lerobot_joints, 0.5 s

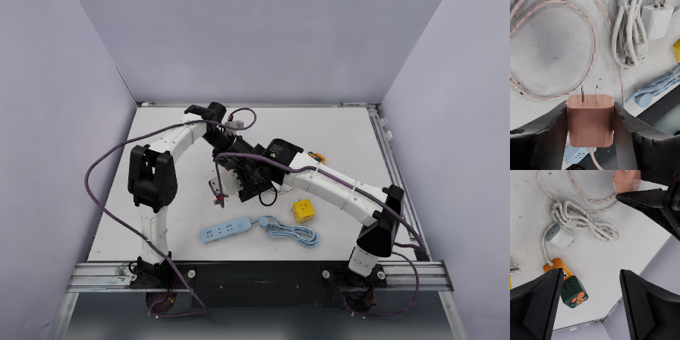R joints 59 102 103 -65 9 -62, 260 11 212, 35 27 -89, 79 42 44, 55. L joints -20 123 106 -64 30 -4, 359 84 99, -4 -51 -86, -30 -81 49, 43. Camera -112 12 853, 52 0 -86, -1 -100 0
{"right_j1.pos": 58.6, "right_j2.pos": 102.1, "right_j3.pos": 102.8, "right_j4.pos": -65.4, "right_j5.pos": 9.0, "right_j6.pos": -62.3, "right_grip.pos": 60, "left_j1.pos": -20.1, "left_j2.pos": 122.7, "left_j3.pos": 105.7, "left_j4.pos": -63.8, "left_j5.pos": 29.6, "left_j6.pos": -4.5, "left_grip.pos": 46}

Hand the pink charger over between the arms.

{"right_j1.pos": 66.2, "right_j2.pos": 98.9, "right_j3.pos": 93.5, "right_j4.pos": -53.4, "right_j5.pos": 9.3, "right_j6.pos": -90.5, "right_grip.pos": 59, "left_j1.pos": -17.5, "left_j2.pos": 105.6, "left_j3.pos": 85.5, "left_j4.pos": -60.9, "left_j5.pos": 31.6, "left_j6.pos": -49.4, "left_grip.pos": 0}
